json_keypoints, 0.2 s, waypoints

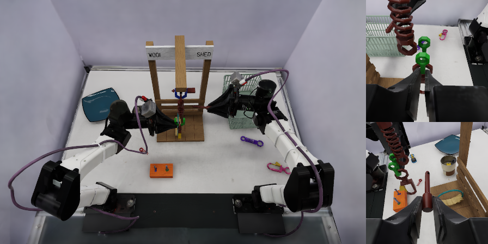R 295 -98 292, 15 99 -6, 97 -16 -18, 14. L 237 40 262, 6 -100 3, -100 -6 2, 5. Camera -165 14 956, 51 -1 -86, 0 -100 1
{"right": {"points": [276.5, -216.2, 299.6, 278.0, -95.0, 295.0, 311.4, -100.6, 288.8]}, "left": {"points": [230.6, 159.8, 258.8, 224.7, 39.4, 262.4, 250.1, 40.8, 261.8]}}

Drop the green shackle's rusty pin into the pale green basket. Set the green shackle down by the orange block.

{"right": {"points": [309.1, -244.8, 292.2, 368.4, -151.0, 245.6, 381.0, -164.7, 238.2]}, "left": {"points": [189.8, 143.2, 273.9, 192.6, 23.8, 258.8, 212.2, 26.3, 255.4]}}
